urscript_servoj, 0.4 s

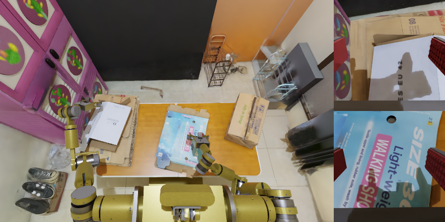R joints -87 97 -163 115 -37 -103 -119, 451 -139 100, 64 7 -77, -1 -100 -9, 83. L joints -125 -65 90 -77 -34 74 17, 693 619 154, 63 -14 -76, -20 -98 2, 83. Camera 54 49 1323, 43 2 -90, 0 -100 -2
servoj([-1.5181, 1.6905, -2.8499, 2.0153, -0.6389, -1.7899, -2.0725]) # right
rq_move(0) # right
servoj([-2.1761, -1.1327, 1.5689, -1.3429, -0.6015, 1.2965, 0.2915]) # left
rq_move(0) # left

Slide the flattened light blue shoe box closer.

servoj([-1.6497, 1.6736, -2.8687, 1.9622, -0.8097, -1.5994, -2.0780]) # right
servoj([-2.1762, -1.1318, 1.5689, -1.3415, -0.6016, 1.2965, 0.2948]) # left
